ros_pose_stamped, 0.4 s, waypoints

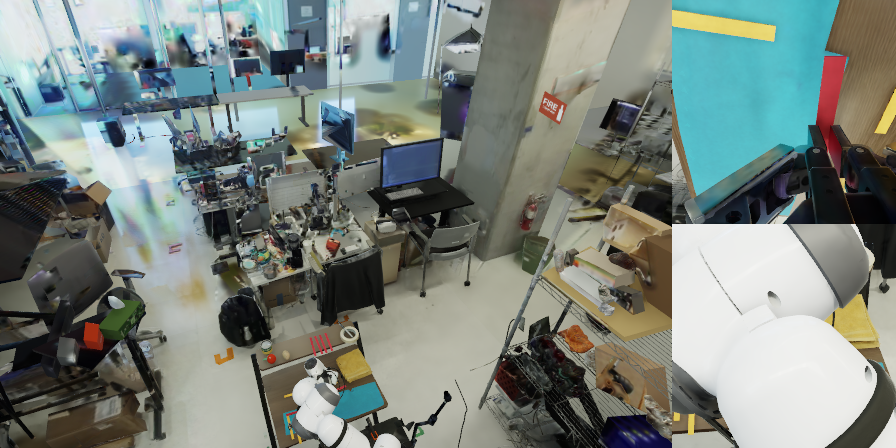R 587 0 77, 2 -35 -94, 99 15 -3, 11. Camera -528 370 2040, 77 -27 -57, -33 -95 0
pose: {position: {x: 0.5867, y: -0.0004, z: 0.0769}, orientation: {x: 0.638, y: 0.749, z: -0.128, w: 0.125}}
gripper: {position: 0.0111}

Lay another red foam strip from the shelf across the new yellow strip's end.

pose: {position: {x: 0.5605, y: -0.0082, z: 0.0564}, orientation: {x: 0.691, y: 0.702, z: -0.125, w: 0.123}}
gripper: {position: 0.0000}
